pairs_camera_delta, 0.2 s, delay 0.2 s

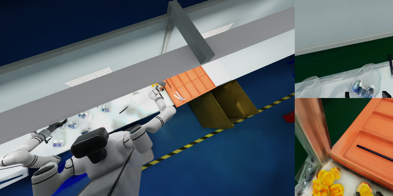R 151 -116 1068, 29 -24 93, 85 51 -14, 34. L -687 186 765, -10 -34 94, 99 -16 5, 64. Camera 1020, 0 -25 -97

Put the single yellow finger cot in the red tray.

R: position x=+0 y=+1 z=+2 rotation rx=+0.0 ry=+0.0 rz=-0.1 grip=-34
